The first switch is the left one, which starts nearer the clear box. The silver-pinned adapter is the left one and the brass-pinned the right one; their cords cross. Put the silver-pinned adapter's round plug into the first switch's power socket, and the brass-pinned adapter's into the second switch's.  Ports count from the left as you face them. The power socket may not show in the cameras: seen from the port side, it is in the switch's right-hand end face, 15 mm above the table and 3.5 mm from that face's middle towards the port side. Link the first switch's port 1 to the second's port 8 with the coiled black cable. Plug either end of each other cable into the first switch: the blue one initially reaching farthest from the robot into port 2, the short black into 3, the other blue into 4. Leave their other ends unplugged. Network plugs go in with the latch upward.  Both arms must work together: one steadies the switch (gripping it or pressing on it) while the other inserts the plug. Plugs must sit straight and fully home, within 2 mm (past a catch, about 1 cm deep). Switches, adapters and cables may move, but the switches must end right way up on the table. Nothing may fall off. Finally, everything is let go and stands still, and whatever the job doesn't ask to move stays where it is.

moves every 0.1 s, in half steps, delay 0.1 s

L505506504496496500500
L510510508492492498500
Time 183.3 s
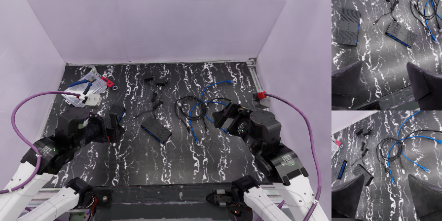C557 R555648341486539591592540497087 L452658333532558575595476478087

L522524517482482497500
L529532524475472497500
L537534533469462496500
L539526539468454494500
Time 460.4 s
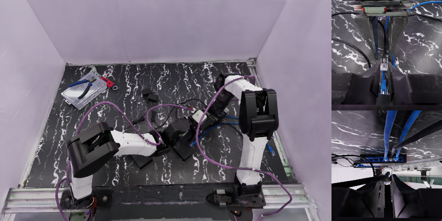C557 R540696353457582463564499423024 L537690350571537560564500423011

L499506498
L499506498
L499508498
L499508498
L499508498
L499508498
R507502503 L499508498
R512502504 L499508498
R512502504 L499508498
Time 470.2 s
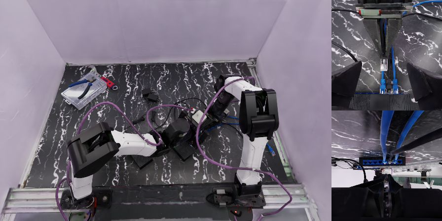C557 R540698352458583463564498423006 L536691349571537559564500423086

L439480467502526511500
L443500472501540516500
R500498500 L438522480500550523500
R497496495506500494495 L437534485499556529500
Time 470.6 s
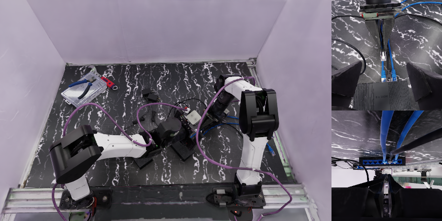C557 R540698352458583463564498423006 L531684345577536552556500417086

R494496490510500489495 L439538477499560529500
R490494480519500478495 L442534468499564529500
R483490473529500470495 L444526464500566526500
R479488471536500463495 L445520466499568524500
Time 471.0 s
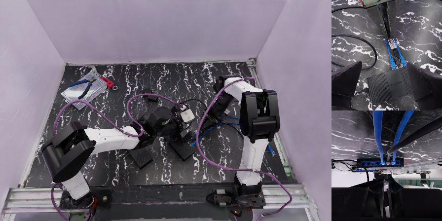C557 R540697350462586465565497424006 L523688346582545534536504407086

R478488476540502458495 L448510469501568521500
R483496480541506456495 L451502471501568516500
R487502482541508456495 L449508468499570517500
R488504484539510457495 L447516465496570519500
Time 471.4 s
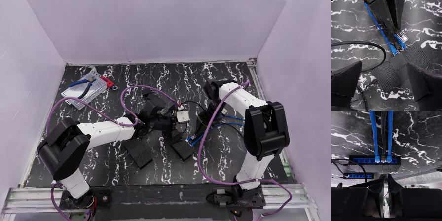C557 R536694343480596479568498426006 L517688346584552513510508401086

R491502489540510458495 L445524461494570520500
R495504496535510466495 L440538457490568525500
R499504503530510472495 L434548451485568526500
R506506510522512482495 L433544450485566526500
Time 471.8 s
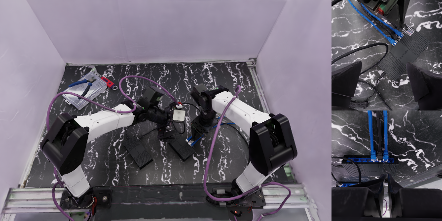C557 R533693338497600494568497427006 L513687347581559492482512402086

R507508515514510489495 L435538449483560522500
R506508513510508494495 L439530448483552518500
R502506511510506496495 L444524448481544514500
R501506509508504497495 L449520452481540512500
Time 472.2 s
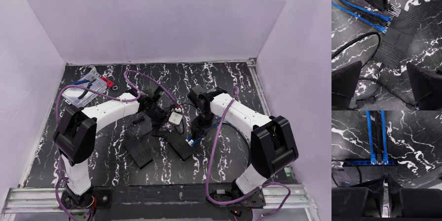C557 R534693338503600498566496425006 L507690346570567475458509410086

R501506509508504497495 L452518454480536510500
R500504507506502499495 L456516457479532508500
R499502506506500499495 L460514459479528508500
L460512459479524508500
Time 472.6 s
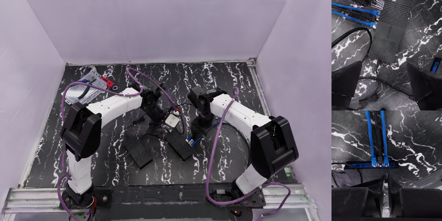C557 R534694339504600500564497424006 L504691345562570465445508417086

L465510463481518507500
L469508465480512506500
L471508469480506506500
L476508473482504504500
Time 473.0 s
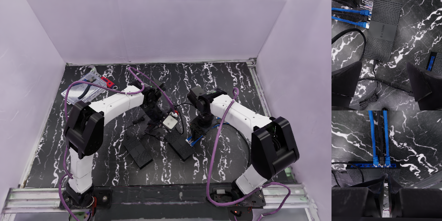C557 R534693340504600502565499424006 L502691344558571460438506421086

L477510474482502504500
L477510474482502504500
L480508475483502503500
L485504476485502502500
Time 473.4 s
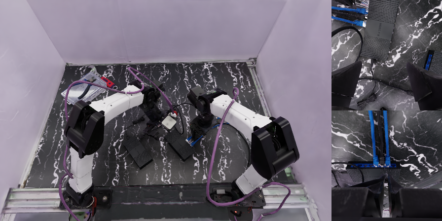C557 R534693340504600502565499424006 L501692343557571458438504422086

L493500478488500500500
L497498483491500501500
L499500491
L499502494
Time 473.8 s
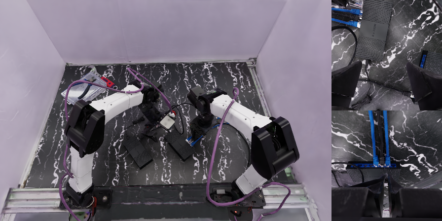C557 R534693340504600502565499424006 L499692341556569454437500422086

L501504497
hold
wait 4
R512502500498504501495
R523504502498508501495
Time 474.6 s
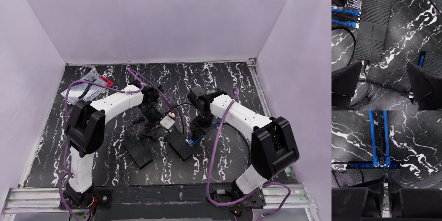C557 R534694340504600502565499424006 L499692341556568453437498422086

R550508509498516501495 L510502505502506499500
R573508518501524502495 L518502510500510500500
R580512523504526502495 L539504521502520499500
R574514524505524504495 L557500530503530498500
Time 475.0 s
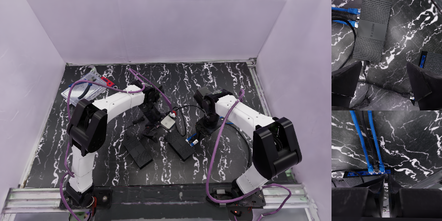C557 R542696340506600498557495418006 L500694342555568452437497423086

R546522521507514503495 L552512526505532497500
R526528519507506503495 L540528511503530501500
R504530514507500503495 L511542495499522503500
R495530510507498503495 L500542493501514502500
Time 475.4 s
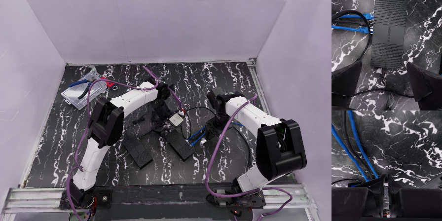C557 R550699341506600498549495413006 L509699346550567446428498431086

R493524511507500503495 L494526499504510500500
R483522506 L497514502507506500500
R475518501 L499510506509506499500
R470516497 L499510506507504500500
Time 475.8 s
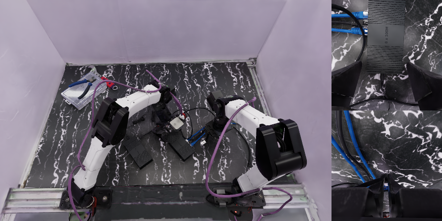C557 R549703341505600499550497413006 L509704345548567443426496433086

R472512496 L495508503507504500500
R476508499 L496506505507504500500
R477506500 L497504502506504501500
R478504499 L499498506507504500500
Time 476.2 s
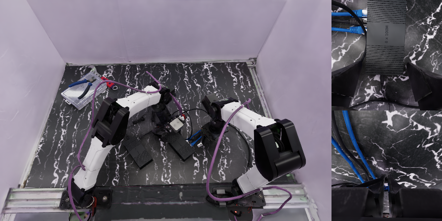C557 R546704339505600500551497414006 L509705345548567443426497433086

R481504500 L498496504507504500500
R484504501 L496496505507504500500
R487502501 L498496504506504501500
R489502502 L498496504506504501500
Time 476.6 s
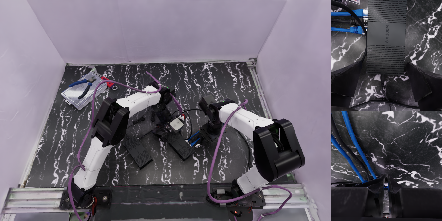C557 R544705338505600500550497414006 L509705345548567443425497434086

R493502504 L497496502
R494502506 L498494501
R494500506 L500494500
R494500506 L500494500
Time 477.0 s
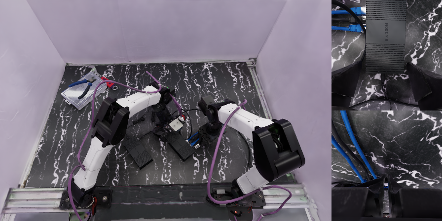C557 R543705338505600500550497413006 L509706346547568444424498435086

R494500506 L500492500
R495500503 L500492500
L502492499
L502492499
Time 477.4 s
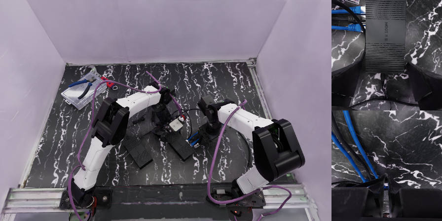C557 R543705338505600501549498413006 L509706346547569444424498435086

L501492502
L501494502
L501494502
L504494502
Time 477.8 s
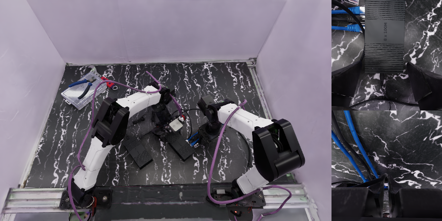C557 R542705338505600501549499413006 L508706345546568444424497435086

L504494502
L502494503
hold
hold
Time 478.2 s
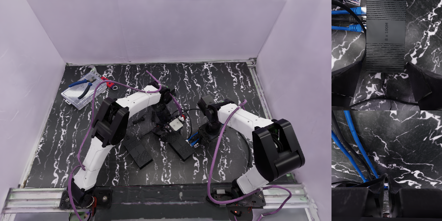C557 R542705338505600501549499413006 L509705346547569444424498435086

hold
R499502498 L502498499500500500460
R497504499 L502498499500500500460
R496506498 L502498499500500500465
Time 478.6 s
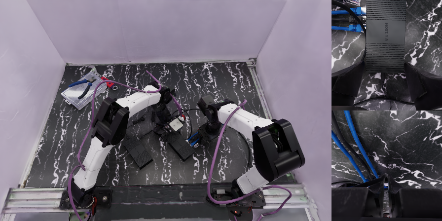C557 R542705338505600501549499413006 L509705346546569444424498435071

R494508499 L500498500499500498476
R494510499 L501500502500500500476
R494512499 L500500500500500500476
R494510499 L500506500
